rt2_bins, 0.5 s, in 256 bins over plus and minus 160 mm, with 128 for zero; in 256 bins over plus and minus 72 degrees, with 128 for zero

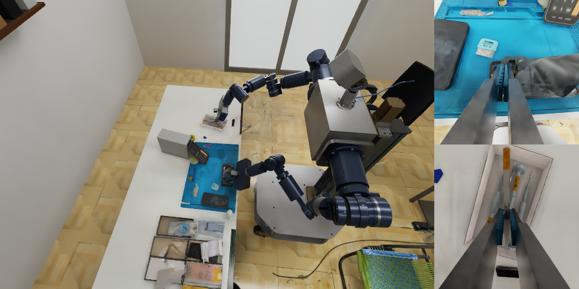R 554 -352 38, 35 1 -94, 6 -100 1, 9. L 439 104 36, 67 -4 -74, -2 -100 3, 2. Camera 420 710 1197, 7 -59 -80, -99 -12 -1

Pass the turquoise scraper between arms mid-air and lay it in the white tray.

0 127 134 156 129 128 128 183 128 129 136 128 128 128 212
